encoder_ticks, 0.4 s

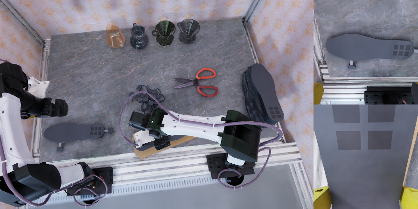R joints 65 105 71 -56 0 -41, 136 -7 58, -2 1 -100, 96 27 -1, 67. L joints 21 84 86 -88 0 20, 239 380 220, 5 2 -100, -3 -100 -2, 92. Camera -4 3 878, 33 -2 -94, -11 -99 -2
2786,3240,2861,1410,2045,1586,67,2287,3009,3032,1041,2049,2275,92

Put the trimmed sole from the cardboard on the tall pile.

2786,3211,2882,1367,2047,1593,26,2287,3009,3032,1041,2049,2275,93
